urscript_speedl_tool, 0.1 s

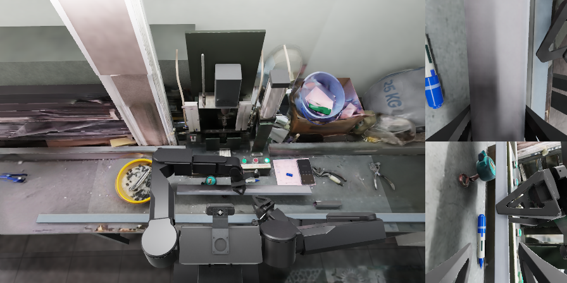R 200 1162 309, -63 31 71, -1 -92 39, 49. L 141 1174 370, 26 89 -37, -1 -38 -93, 49. Camera 1266, 0 88 48, 100 0 0

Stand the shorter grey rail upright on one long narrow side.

speedl(in_tool([0.000, -0.004, 0.000, 0.00, 0.00, 0.00]), a=5) # right
rq_move(127) # right
speedl(in_tool([-0.002, 0.001, 0.004, 0.00, 0.00, 0.00]), a=5) # left
rq_move(234) # left
